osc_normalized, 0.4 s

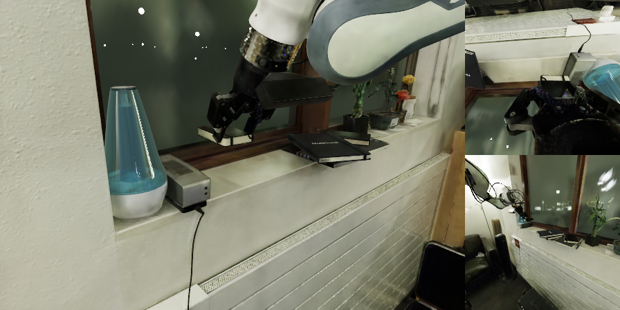R 762 295 125, 50 -5 -86, 9 100 0, 69. Camera 317 683 278, 72 -62 -31, -65 -76 0

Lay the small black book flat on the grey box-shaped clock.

[-0.002, 0.068, 0.006, 0.001, 0.008, 0.022, 0.36]
